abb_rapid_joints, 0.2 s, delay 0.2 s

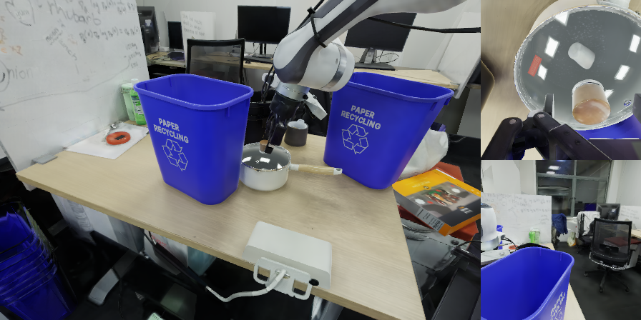R joints 6 34 -5 -102 26 145 -70, 702 39 124, 19 20 -96, -77 64 -2, 80. Camera 266 505 469, 65 -54 -54, -62 -78 3
MoveAbsJ [5.6,34.0,-5.1,-102.5,26.1,144.8,-69.8], vmax, fine, tool0;
g_MoveTo 80.1;

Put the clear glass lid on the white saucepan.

MoveAbsJ [6.0,25.4,-7.5,-104.8,23.7,138.4,-68.4], vmax, fine, tool0;
g_MoveTo 88.6;
